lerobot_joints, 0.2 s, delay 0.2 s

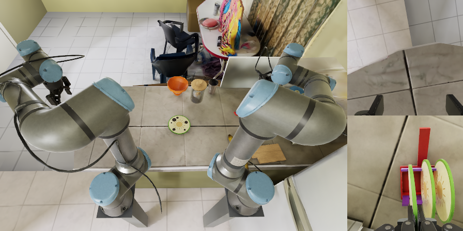R joints 56 -84 106 -112 -91 214, 492 -484 194, 0 0 -100, 93 36 0, 6. L joints -42 -92 -102 -78 90 -33, 430 581 242, 0 0 -100, 99 -17 0, 79. Camera -191 47 997, 57 -2 -82, -1 -100 1
{"right_j1.pos": 55.5, "right_j2.pos": -84.5, "right_j3.pos": 106.0, "right_j4.pos": -112.2, "right_j5.pos": -91.4, "right_j6.pos": 214.4, "right_grip.pos": 7, "left_j1.pos": -42.3, "left_j2.pos": -92.4, "left_j3.pos": -101.6, "left_j4.pos": -77.5, "left_j5.pos": 90.0, "left_j6.pos": -32.6, "left_grip.pos": 91}

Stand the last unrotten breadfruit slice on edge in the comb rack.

{"right_j1.pos": 56.0, "right_j2.pos": -83.6, "right_j3.pos": 108.4, "right_j4.pos": -115.4, "right_j5.pos": -91.3, "right_j6.pos": 214.9, "right_grip.pos": 5, "left_j1.pos": -42.3, "left_j2.pos": -92.4, "left_j3.pos": -101.6, "left_j4.pos": -77.5, "left_j5.pos": 90.0, "left_j6.pos": -32.6, "left_grip.pos": 91}
